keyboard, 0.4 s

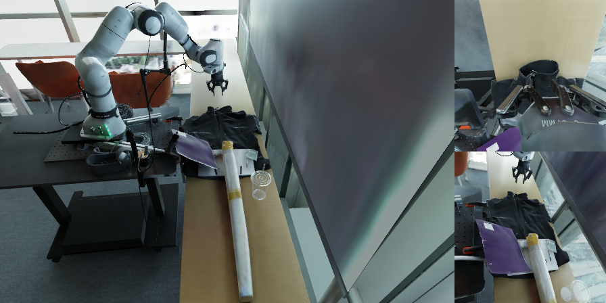R -60 848 1523, 3 100 0, 100 -3 7, 51. Camera 997, 0 66 75, 100 0 0

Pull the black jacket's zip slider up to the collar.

> f2 x1
